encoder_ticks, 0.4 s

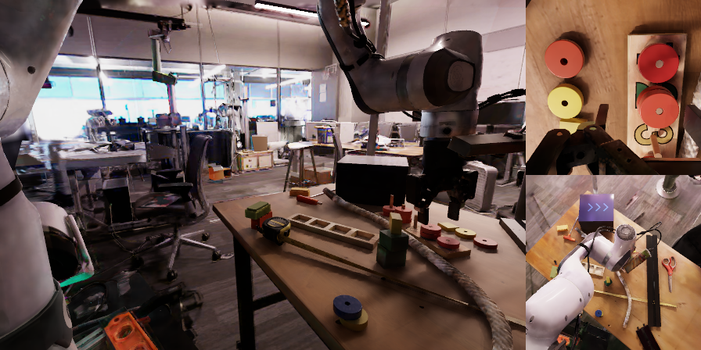R joints -12 34 -1 -98 -1 134 -73, 666 -149 50, 2 -2 -100, -87 49 -2, 63. Camera 69 -308 265, 62 75 -22, 77 -64 -3
1915,2438,2037,938,2041,3567,1214,63

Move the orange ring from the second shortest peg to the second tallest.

1909,2433,2043,909,2047,3575,1198,56
